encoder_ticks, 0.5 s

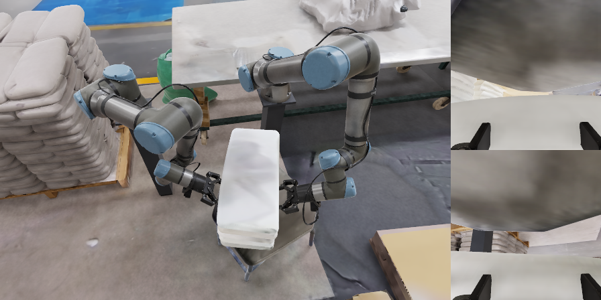R joints 114 -146 -105 -68 50 -29, -478 -235 -169, 25 82 -52, -96 29 -1, 88. L joints -226 -170 -117 74 114 -195, -419 -28 -171, -24 -83 -51, 96 -29 1, 88. Camera -989 28 843, 63 -7 -78, -15 -99 -3
3350,385,848,1272,2619,1713,88,-519,117,720,2893,3350,-169,88

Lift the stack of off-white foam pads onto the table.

3354,402,814,1304,2599,1692,88,-552,130,730,2868,3409,-207,87
